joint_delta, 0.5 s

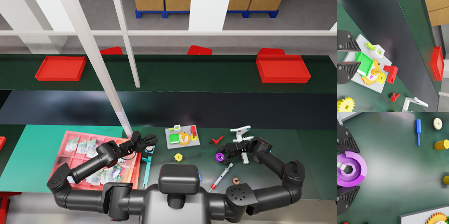R joints -68 -79 101 -94 -24 -10 56, 355 -310 17, -8 49 -87, 99 17 1, 64. L joints -14 84 -35 -132 67 17 -3, 421 137 174, 55 -65 -53, -77 -64 0, 19. Camera -89 12 1319, 53 3 -85, 3 -100 -2

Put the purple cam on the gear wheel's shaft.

R481474489463495522523460 L500500500500500500500501
